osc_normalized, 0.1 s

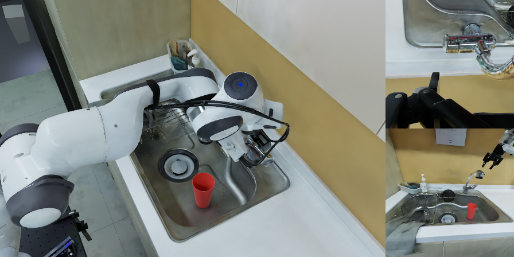R 759 -31 291, 39 18 -90, -7 98 17, 81. Camera 273 -499 1059, 33 57 -75, 87 -49 1

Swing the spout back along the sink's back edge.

[-0.026, 0.073, 0.010, -0.017, 0.020, -0.037, -0.91]
